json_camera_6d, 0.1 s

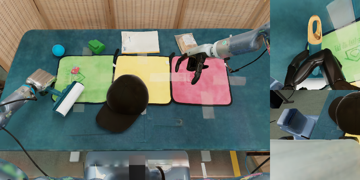R 186 -52 725, -56 80 20, -37 -46 80, 95, tips -18 78 133, -24 157 136, -35 86 99, -47 84 79, -64 80 72. L -397 -3 914, 17 55 81, 44 -78 44, 25, tips 26 96 108, 50 123 128, 46 83 83, 57 81 65, 70 83 52. Camera 844, 0 -50 -87
{"right": {"position": [0.186, -0.052, 0.725], "rotation": [-0.740, -0.375, -0.558, -0.372, -0.464, 0.804], "gripper": 0.095, "thumb": [-0.018, 0.078, 0.133], "index": [-0.024, 0.157, 0.136], "middle": [-0.035, 0.086, 0.099], "ring": [-0.047, 0.084, 0.079], "little": [-0.064, 0.080, 0.072]}, "left": {"position": [-0.397, -0.003, 0.914], "rotation": [-0.881, -0.281, 0.380, 0.439, -0.784, 0.439], "gripper": 0.025, "thumb": [0.026, 0.096, 0.108], "index": [0.050, 0.123, 0.128], "middle": [0.046, 0.083, 0.083], "ring": [0.057, 0.081, 0.065], "little": [0.070, 0.083, 0.052]}}

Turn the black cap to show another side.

{"right": {"position": [0.185, -0.057, 0.724], "rotation": [-0.734, -0.377, -0.565, -0.370, -0.475, 0.798], "gripper": 0.095, "thumb": [-0.018, 0.078, 0.133], "index": [-0.024, 0.158, 0.136], "middle": [-0.035, 0.086, 0.099], "ring": [-0.047, 0.084, 0.079], "little": [-0.064, 0.080, 0.072]}, "left": {"position": [-0.399, 0.005, 0.923], "rotation": [-0.882, -0.277, 0.380, 0.436, -0.784, 0.441], "gripper": 0.019, "thumb": [0.026, 0.096, 0.108], "index": [0.050, 0.123, 0.128], "middle": [0.046, 0.083, 0.083], "ring": [0.057, 0.081, 0.065], "little": [0.070, 0.083, 0.052]}}
